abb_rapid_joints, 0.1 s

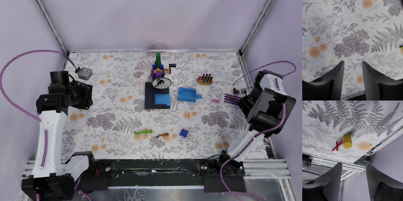R joints -28 105 76 -70 6 -53, 219 -476 81, -19 -2 -98, 42 -90 -6, 41. L joints 5 58 66 -59 16 18, 240 292 236, 63 -22 -74, -33 -94 0, 30. Camera -192 20 958, 51 0 -86, -1 -100 0
T_ROB_R: MoveAbsJ [-28.2,105.0,76.2,-70.4,6.2,-53.2], vmax, fine, tool0;
T_ROB_R: g_MoveTo 41.1;
T_ROB_L: MoveAbsJ [4.7,57.6,65.8,-58.9,16.5,18.0], vmax, fine, tool0;
T_ROB_L: g_MoveTo 30.3;

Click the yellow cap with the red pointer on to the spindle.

T_ROB_R: MoveAbsJ [-30.2,107.3,76.8,-72.5,3.6,-54.6], vmax, fine, tool0;
T_ROB_R: g_MoveTo 41.8;
T_ROB_L: g_MoveTo 30.1;
